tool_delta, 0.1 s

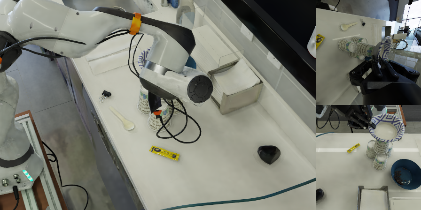R 44 897 866, -21 64 74, -18 -77 61, 13. Camera 1158, 1 77 64, 100 -2 0

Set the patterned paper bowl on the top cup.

R499501503501499497501
